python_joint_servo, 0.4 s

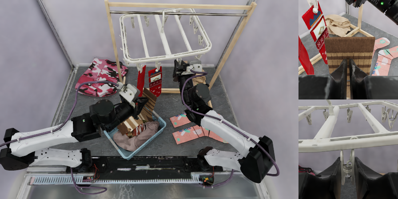R joints 37 63 49 42 27 -15, 341 -144 420, 90 14 40, 15 -99 2, 18. L joints -74 56 57 -1 -29 1, 172 1 371, 70 -72 0, -72 -70 -1, 3. Camera -193 1 891, 57 -2 -82, -1 -100 2
right.servo_j([0.653, 1.106, 0.847, 0.729, 0.463, -0.253])
right.gripper.move(0.018)
left.servo_j([-1.294, 0.975, 1.001, -0.012, -0.503, 0.024])
left.gripper.move(0.003)

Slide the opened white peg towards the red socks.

right.servo_j([0.745, 1.172, 0.858, 0.823, 0.644, -0.349])
right.gripper.move(0.000)
left.servo_j([-1.293, 0.971, 1.008, -0.006, -0.502, 0.028])
left.gripper.move(0.000)
